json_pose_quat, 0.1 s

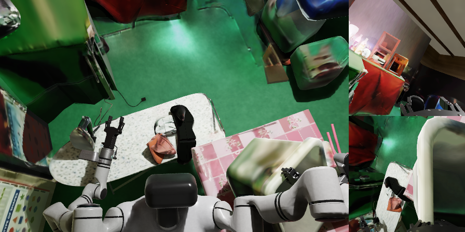R 118 -398 423, 37 41 -83, -64 -54 -55, 8. L 429 227 229, 96 -25 11, -27 -84 47, 64. Camera -7 -28 1397, 35 -1 -94, -5 -100 -1
{"right": {"position": [0.118, -0.398, 0.423], "rotation": [0.278, -0.872, 0.393, -0.090], "gripper": 0.008}, "left": {"position": [0.429, 0.227, 0.229], "rotation": [0.271, 0.663, 0.078, 0.693], "gripper": 0.064}}

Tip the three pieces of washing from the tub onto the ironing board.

{"right": {"position": [0.132, -0.365, 0.417], "rotation": [0.253, -0.881, 0.394, -0.073], "gripper": 0.000}}
